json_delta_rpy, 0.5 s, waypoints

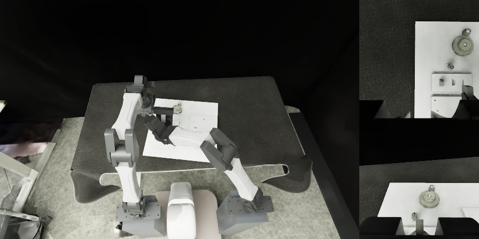R 430 104 85, 91 -15 -38, -17 -99 0, 9. L 433 205 135, 39 -7 -92, -16 -99 1, 33. Camera -164 48 996, 55 -1 -84, -5 -100 -3

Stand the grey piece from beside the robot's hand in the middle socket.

{"right": {"position": {"x": 0.1, "y": -0.4, "z": 0.1}, "grip": 0.00}, "left": {"position": {"x": 23.6, "y": -23.7, "z": -2.4}, "rotation": {"roll": 0.0, "pitch": 0.2, "yaw": -0.1}}}
